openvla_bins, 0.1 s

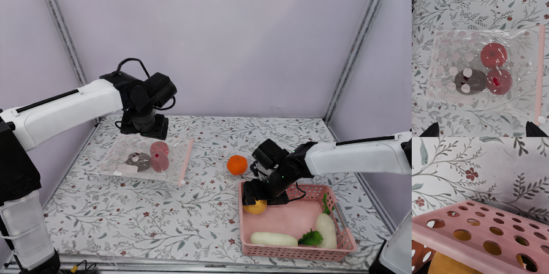R 160 206 714, -30 63 72, 94 8 32, 82. L -186 -15 705, -17 30 94, 98 16 13, 80. Camera 668, -1 -76 -64

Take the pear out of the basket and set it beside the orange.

128 128 128 128 128 128 204 128 128 128 128 128 128 229
